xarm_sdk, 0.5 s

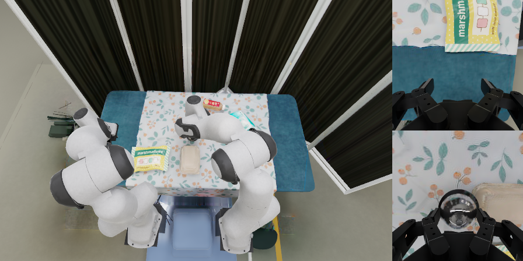R 483 17 104, -4 1 -100, -100 -7 4, 65. L 362 461 143, 1 -13 -99, -100 -5 0, 85. Camera -104 -12 1237, 47 1 -88, 5 -100 2
right.set_servo_cartesian([482.8, 17.1, 104.4, 177.9, 0.7, -86.1])
right.set_gripper_position(652)
left.set_servo_cartesian([362.2, 461.2, 143.0, 179.9, -7.4, -86.9])
left.set_gripper_position(849)

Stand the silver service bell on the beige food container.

right.set_servo_cartesian([404.0, 24.5, 111.9, 179.9, -0.1, -87.3])
right.set_gripper_position(252)
left.set_servo_cartesian([362.2, 461.1, 143.0, 179.9, -7.5, -86.9])
left.set_gripper_position(850)
